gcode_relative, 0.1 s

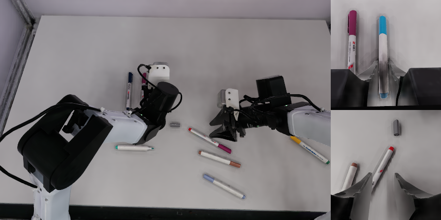R 297 -89 60, 3 90 -44, 100 -4 -1, 31. L 423 76 21, 88 1 -48, 0 -100 0, 11. Camera -21 40 780, 46 1 -89, 3 -100 0

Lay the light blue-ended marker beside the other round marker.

T1 G91 G1 X0.0 Y0.0 Z0.0 A0.0 B0.0 C0.0 S31.6
T2 G91 G1 X0.0 Y0.0 Z0.0 A0.0 B0.0 C0.0 S29.6
